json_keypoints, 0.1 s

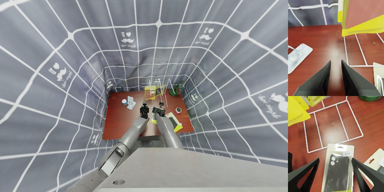R 491 -110 72, 56 -8 -83, -28 -96 -9, 89. L 544 53 55, 82 1 -58, 1 -100 -1, 29. Base. Camera 161 59 973, 50 0 -87, -1 -100 0
{"right": {"points": [424.1, -100.1, 170.8, 505.9, -57.4, 76.8, 475.9, -161.6, 66.4]}, "left": {"points": [445.9, 51.8, 124.0, 544.1, 28.8, 54.6, 543.8, 77.8, 55.2]}, "base": [0.0, 0.0, 0.000]}

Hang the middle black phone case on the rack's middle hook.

{"right": {"points": [428.3, -114.6, 160.5, 504.5, -81.3, 58.2, 467.3, -183.9, 55.3]}, "left": {"points": [446.0, 51.8, 124.2, 544.2, 28.6, 54.6, 543.9, 78.1, 55.3]}}
